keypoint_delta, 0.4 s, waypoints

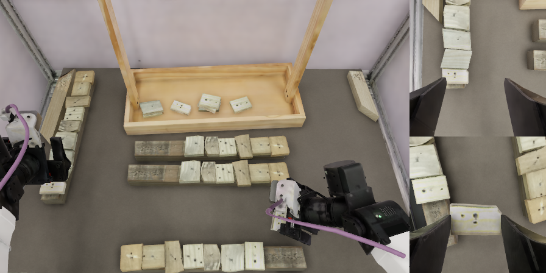R 177 723 210, -68 69 22, 20 -11 97, 65. L -377 679 327, -1 65 76, 100 0 1, 80. Camera 875, -1 86 51, 100 1 0

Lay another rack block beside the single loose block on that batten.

R504531461511494486476513407 L500500500504500500495500500
